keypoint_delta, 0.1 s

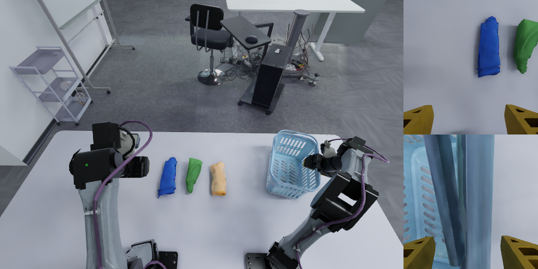R 499 752 432, -18 91 38, 91 30 -29, 51. L -221 549 319, -1 87 49, 100 1 0, 55. Camera 874, 0 77 64, 100 0 0

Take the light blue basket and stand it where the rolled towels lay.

R500500500496499501504501499 L500500500505500500496500500
